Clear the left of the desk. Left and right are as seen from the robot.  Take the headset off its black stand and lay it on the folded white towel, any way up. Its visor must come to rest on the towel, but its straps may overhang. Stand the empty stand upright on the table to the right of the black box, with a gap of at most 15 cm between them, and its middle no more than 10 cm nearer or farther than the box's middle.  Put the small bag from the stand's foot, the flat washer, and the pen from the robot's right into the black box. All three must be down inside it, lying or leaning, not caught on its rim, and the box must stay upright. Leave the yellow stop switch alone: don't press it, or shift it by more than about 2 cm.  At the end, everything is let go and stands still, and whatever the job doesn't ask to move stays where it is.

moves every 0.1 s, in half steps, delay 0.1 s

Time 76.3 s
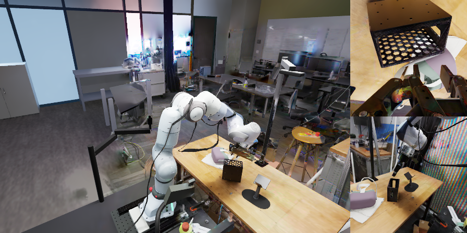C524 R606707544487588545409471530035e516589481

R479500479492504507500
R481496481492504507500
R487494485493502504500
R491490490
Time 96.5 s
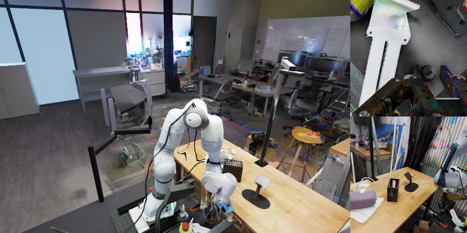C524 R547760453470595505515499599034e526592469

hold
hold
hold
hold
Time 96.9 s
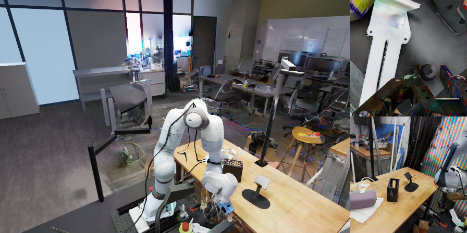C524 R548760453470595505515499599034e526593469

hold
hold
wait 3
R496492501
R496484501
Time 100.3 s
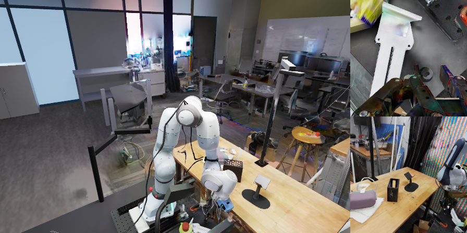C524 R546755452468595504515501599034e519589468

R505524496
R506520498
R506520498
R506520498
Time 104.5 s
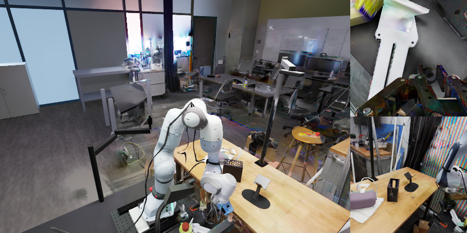C524 R546759451470595505513499599023e524592468

R493470513
R489478512
R487484511
R486486509
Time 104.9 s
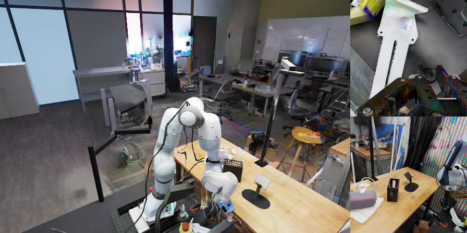C524 R547756451470595505513499599023e520590468

R488486510
R494488508
R497492505
hold
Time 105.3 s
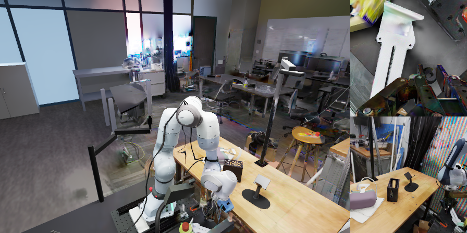C524 R546755452469595505514500599023e518589468

hold
R501502497
R501504497
R501504497
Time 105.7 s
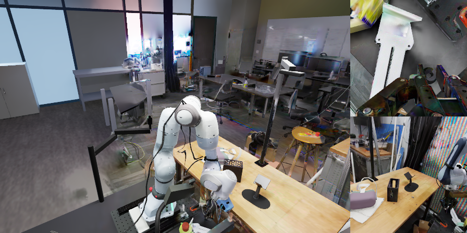C524 R546754452469595505515500599023e517588468

R501504497
R501504497
R501504497
R501504497
R501504497
R511480496500494500490
R520456496499490498490
R537434497501486497490
R549418501505484494490
R554410504506482492490
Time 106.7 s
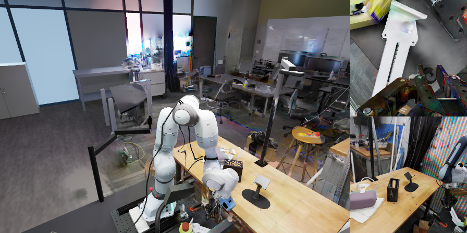C524 R548750451468595502509501600023e513587467

R554408506506480492490
R552410505506480492490
R552412505506478492490
R552414505506476494490
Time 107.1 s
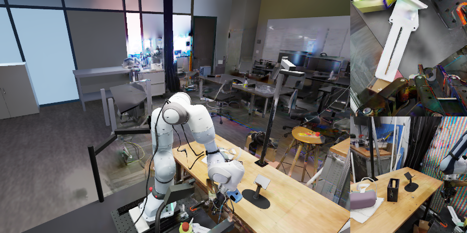C524 R556739450471596501500499600023e502584464

R551416503506474494490
R553416502506472494490
R553416502506472494490
R539438504505478496490
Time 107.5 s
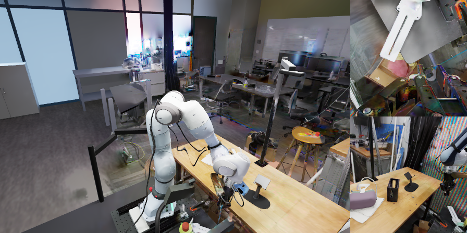C524 R565726450474596499489497599023e494583463

R523460505503486497490
R508480506504490499490
R502490506502492499490
R502492506502492499490
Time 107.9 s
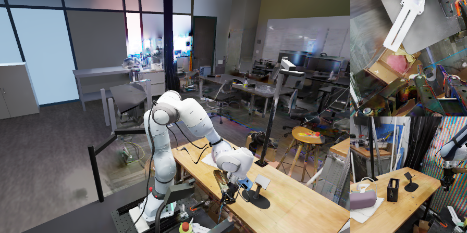C524 R567722450475597499485497599023e492582462

R502492506502492499490
R502492506502494499490
R501492504
R503494501
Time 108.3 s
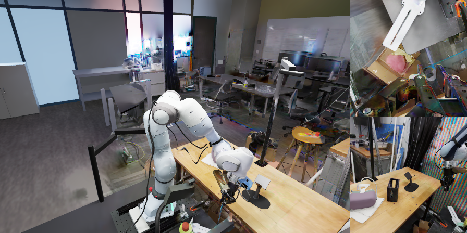C524 R567722450475597499482496598023e492582463

hold
hold
hold
hold
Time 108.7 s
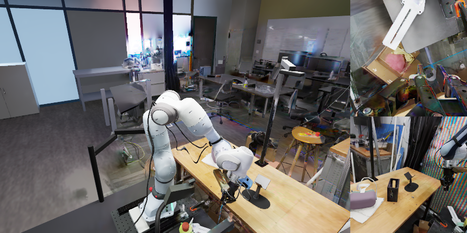C524 R567721451475597499482496598023e491582462

hold
R520498510499492498490e512500505
R572486549500470494490e535502518
R639470615500438485490e565504540
R697460711502406480490e599512569
R660476682504424486490e593512563
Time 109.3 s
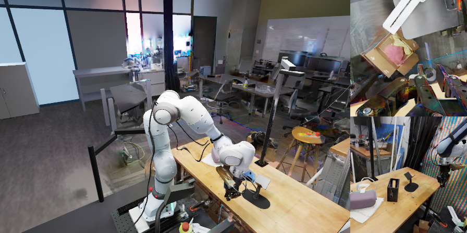C524 R581715462483598494457498590023e494583466

R660486754508410487490e611520580
R605508672506438494490e590518558
R605502746513420489490e592526574
R583500803520410490490e590534585
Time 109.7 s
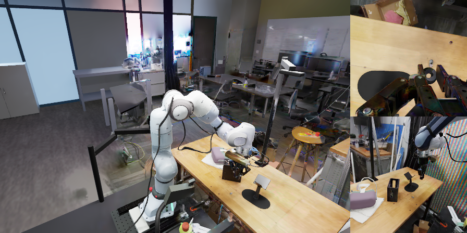C524 R598710493492599491428500569023e503584474

R561502747517430493490e570528570
R533504752517434493490e563532574
R520512684513450496490e550528558
R520514615512468498490e540522540
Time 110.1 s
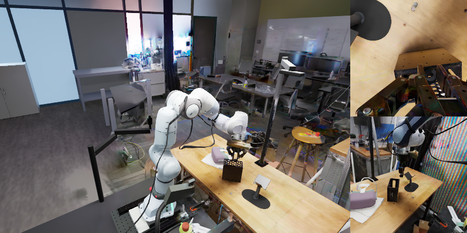C524 R603707532499600496407500536023e510587483

R521516559508484499490
R522518518506494500490
R520516504
R515516502
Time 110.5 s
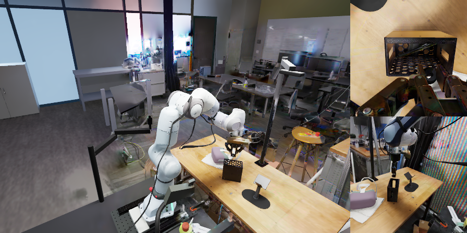C524 R604707543500600498403500525023e513588487

R515516502
R515514502
R511512501
R505506503
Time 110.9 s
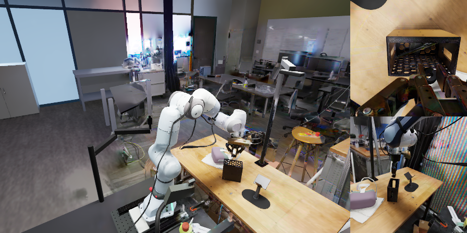C524 R605709543499600500403499525023e514589487

hold
hold
R498496501
R498496501
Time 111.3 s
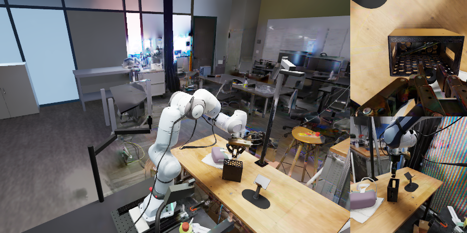C524 R606710543499600500403499526023e515589488

R496498501
R496498499
R496498499
R496498499
R496498499
R496498499
R496522499
R496546499
R496570499
R498588501
R498596501
R501596502
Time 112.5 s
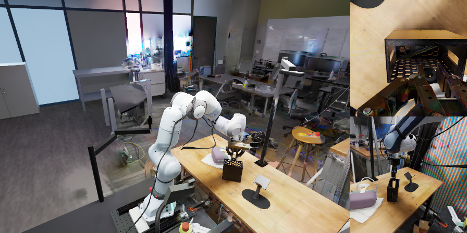C524 R606717543499600500403499526023e518591489

R501594502
R503590501
R503580501
R503570501
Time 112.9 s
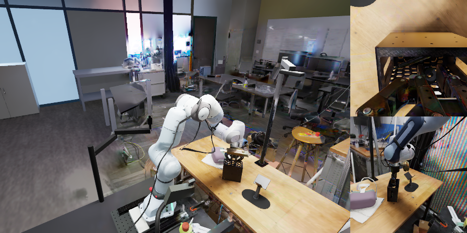C524 R605730543499600500403499526023e524595493

R503552501
R503540501
R503524501
R504514501
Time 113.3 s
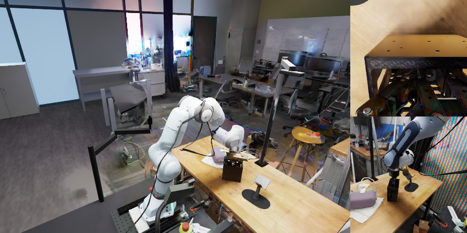C524 R605738543499600500403499526023e527598495

R504510501
R504508501
R503508501499500498514
R503506501499500498506
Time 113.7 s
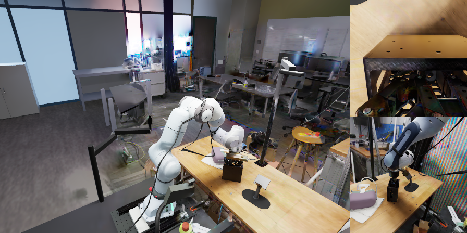C524 R605738543499600500403499526023e528598495

R503480501499500498506
R502452499
R502426499
R497404497
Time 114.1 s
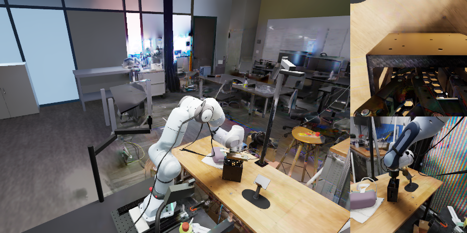C524 R606736543500600501403500526029e527597495

R492392494
R489388493
R487390492
R487392492
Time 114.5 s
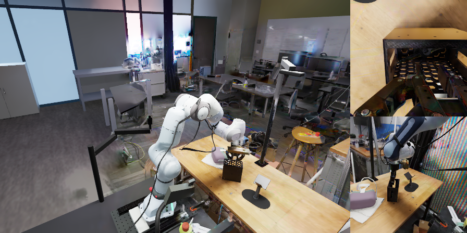C524 R607723544501600501403501526029e521593492

R485396492497500503540
R487398492497500503540
R487398492497500503540
R487398492497500503540
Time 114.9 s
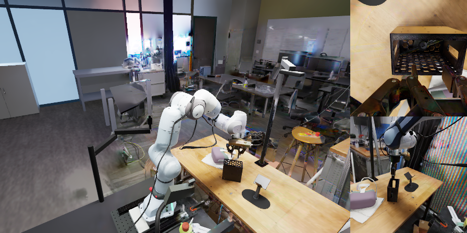C524 R607709544501600501403501526045e515589488

R487426492497500503539
R487454493497500503529
R487478493497500503520
R487492493497500503511
